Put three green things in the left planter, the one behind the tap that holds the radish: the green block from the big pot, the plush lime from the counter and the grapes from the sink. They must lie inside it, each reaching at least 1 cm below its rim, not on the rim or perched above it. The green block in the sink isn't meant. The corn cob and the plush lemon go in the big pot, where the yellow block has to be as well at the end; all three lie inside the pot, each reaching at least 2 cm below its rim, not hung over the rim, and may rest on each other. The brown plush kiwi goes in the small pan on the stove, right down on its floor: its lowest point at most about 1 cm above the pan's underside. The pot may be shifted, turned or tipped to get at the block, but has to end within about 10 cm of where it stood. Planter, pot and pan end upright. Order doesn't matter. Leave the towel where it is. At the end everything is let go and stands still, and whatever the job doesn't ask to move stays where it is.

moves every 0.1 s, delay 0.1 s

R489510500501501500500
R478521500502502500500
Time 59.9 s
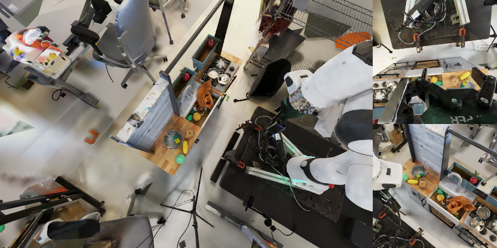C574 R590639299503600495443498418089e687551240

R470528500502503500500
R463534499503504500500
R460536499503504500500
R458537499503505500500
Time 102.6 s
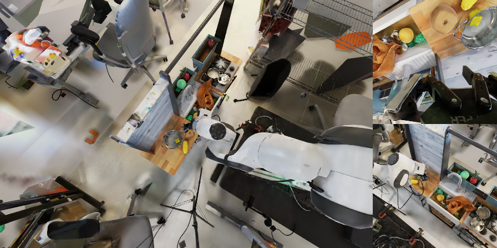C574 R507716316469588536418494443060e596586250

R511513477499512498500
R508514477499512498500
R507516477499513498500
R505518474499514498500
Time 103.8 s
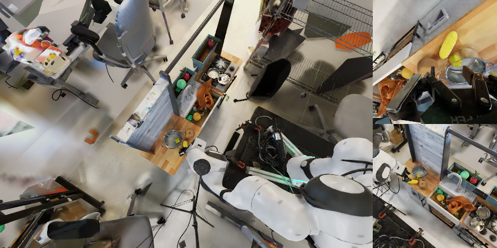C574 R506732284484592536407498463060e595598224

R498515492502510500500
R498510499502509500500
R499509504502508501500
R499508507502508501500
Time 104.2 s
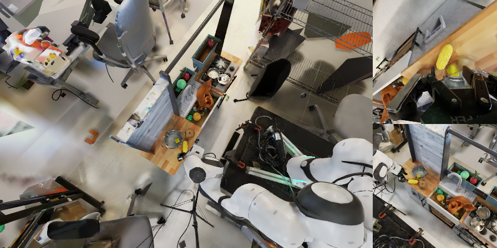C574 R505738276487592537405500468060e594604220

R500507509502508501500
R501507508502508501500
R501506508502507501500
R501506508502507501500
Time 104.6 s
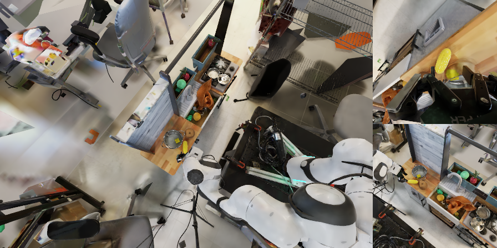C574 R504740275488592537405500470060e594607219

R501505508502507501500
R501504508501507501500
R502501510501506501500
R502499511501505501500
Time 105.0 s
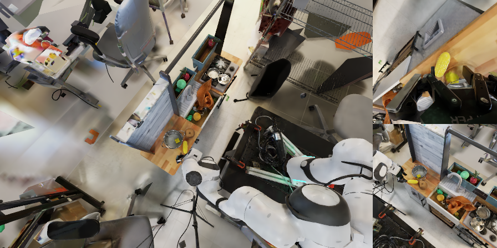C574 R503743274489592537404500472060e593609218

R503498512501505501500
R504498512501505501500
R504498512501505501500
R504498512501505501500
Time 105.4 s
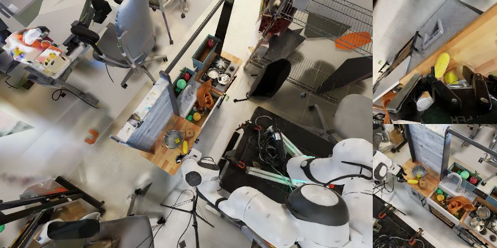C574 R503743274489592537404500472060e593610218

R504498512501505501500
R504498509501503501500
R503498505
R503499502
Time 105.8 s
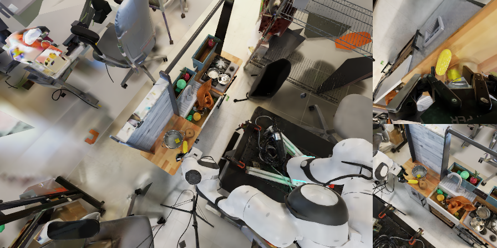C574 R503743276490592539403499476060e593610218

R502499500
R502499499
R501499499
R501499499
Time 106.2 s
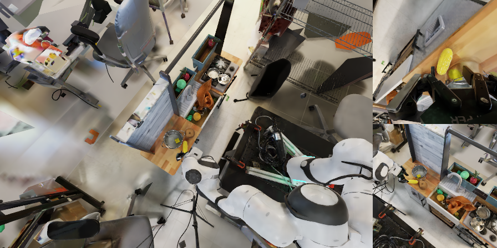C574 R504743277490592539403500476060e593610219

R500498499
R500498499
R500498498
R500498499
R500498499
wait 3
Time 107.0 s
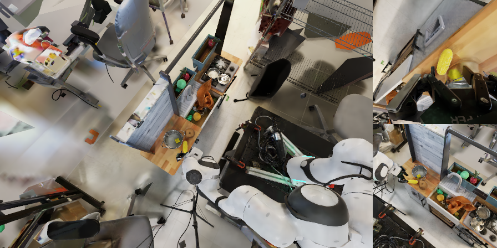C574 R504743277489591539403499476060e593610218

hold
hold
hold
hold
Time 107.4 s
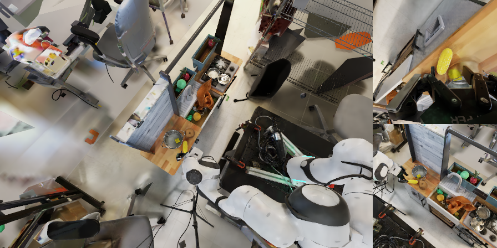C574 R504742277489592539403499476060e593610219

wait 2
R495513507
R490525513
R489527514
R487534515
R487537515
R488537512
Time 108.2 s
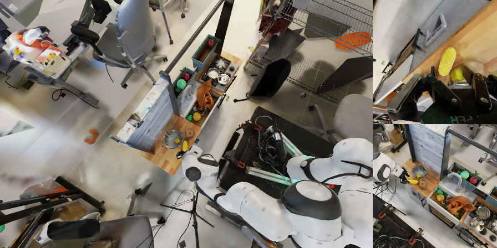C574 R504747280491592539403500477060e591613221

R489535511
R489530508
R489526507
R489522505
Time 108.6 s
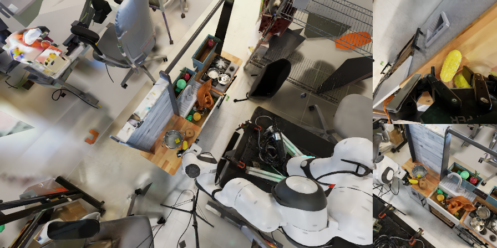C574 R504754283491591539403500476060e589619223

R489520504
R490518503
R491517503
R492515502
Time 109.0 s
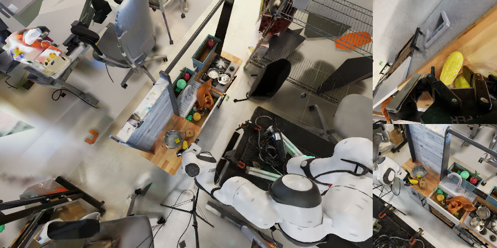C574 R503756284490591540403500476060e589621224

R492513502
R492512501
R492512501
R493511501
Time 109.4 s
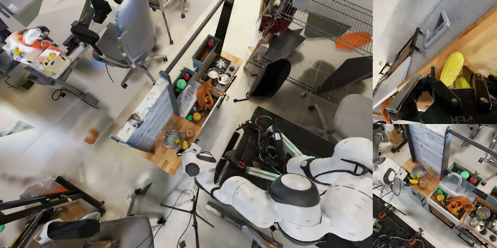C574 R503757284490591539403500476060e589622224

R494510501
R496507501500500500460
R497503500500500500460
R498501499500501500460
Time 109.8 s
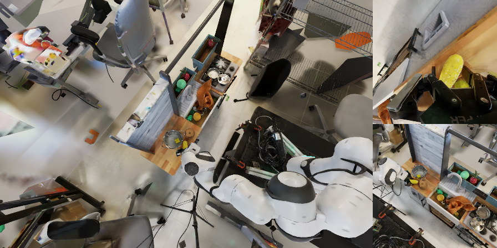C574 R502759285490591539403500475048e588624226

R499499499500501500460
R501498499500501500461
R502499499500501500468
R502499499500501499469
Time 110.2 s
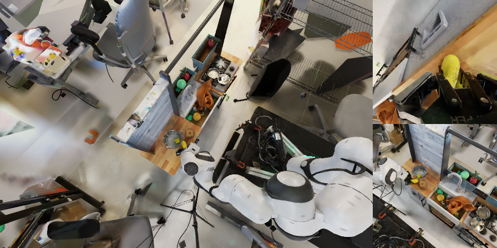C574 R501759285489591539403499476032e588625226

R502499499500501499469
R502499499500500499469
R502499499
R502499499
R502499499
R502499499
R504492496
R507485494
R508472489
R510460486
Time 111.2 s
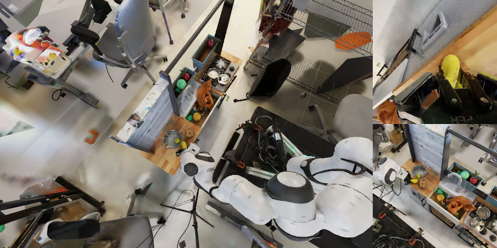C574 R501758283489592539403499475031e589622224

R513446482
R515437478
R516449484
R516466491
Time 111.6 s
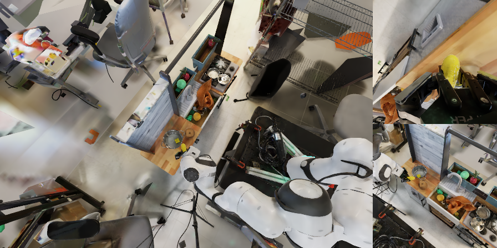C574 R501747278489591539403499475031e591616221

R515482499
R513492505
R510495507
R508495505
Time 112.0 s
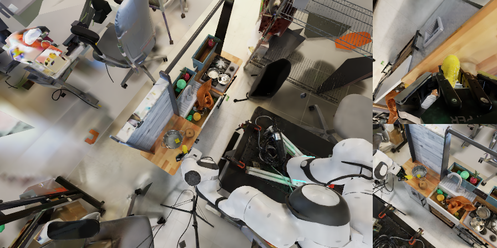C574 R503742275490592538403500476031e593609218

R504493503
R501493501
R499495499
R499497499
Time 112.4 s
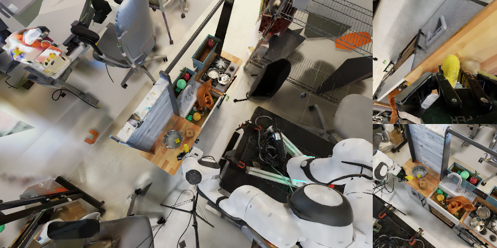C574 R505741277491592539403501476031e594608219

hold
hold
R499502501
R499502501
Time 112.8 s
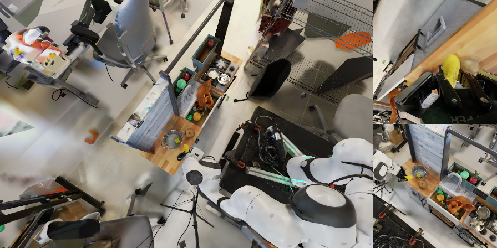C574 R505740276490592539403500476031e594607218

R498502501
R498502501
R498502501
R498502501
R498502501
R490492507499504502490
R481483513498507504490
R470478520497510506490
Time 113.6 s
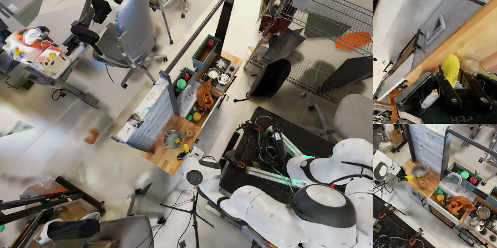C574 R504739277490591539403499477031e594607219

R464478524495513507490
R465481523494514506490
R463488524493515506490
R461494523492515506490
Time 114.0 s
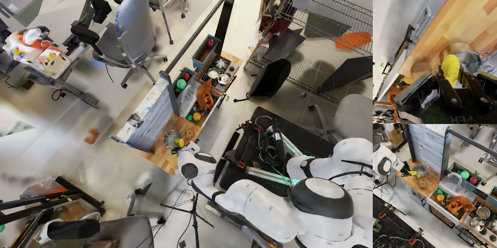C574 R495732285486591539401490488031e592607224

R462500521493514506490
R461513520493514506490
R461525519493514506490
R462532516493513506490
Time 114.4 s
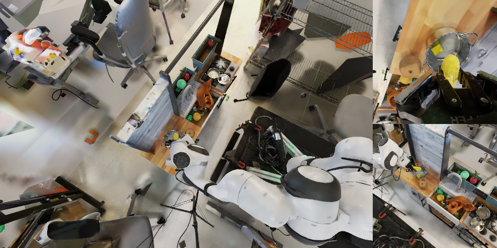C574 R484729294485592537402482505031e588612232

R469542510493511505490
R476546504494508503490
R481545499494505502490
R484537495495504501490
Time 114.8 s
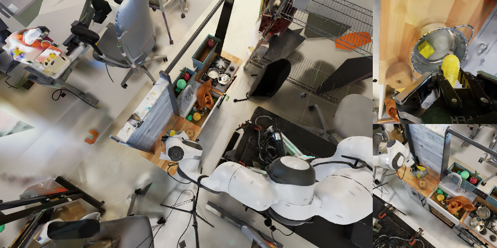C574 R479739299484592537403478514031e585623238

R487531493495502501490
R490525492495502501490
R492521492495501500490
R493518493495501500490
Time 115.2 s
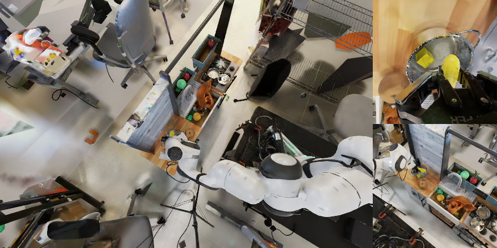C574 R477747299484591537404477515031e584631241

R494516493495501500490
R495516493495501500490
R496516493495501500490
R496516493495501500490
